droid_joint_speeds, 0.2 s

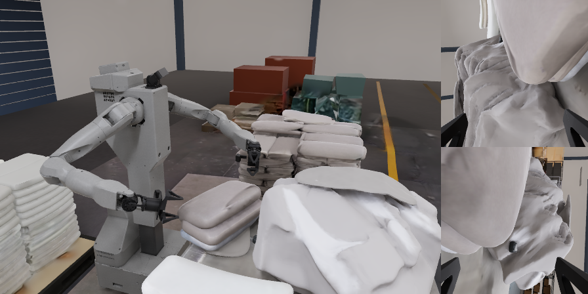R joints 43 -57 -34 102 30 39 7, 480 -532 209, 81 52 -27, 25 11 96, 89. L joints 62 39 -78 -78 -26 -39 3, 692 -11 209, 20 -95 -26, -9 24 -97, 89. Torso joints -345. Head 14 56. Camera 1054 -1681 955, -30 89 -34, 95 31 0

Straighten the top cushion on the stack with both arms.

done
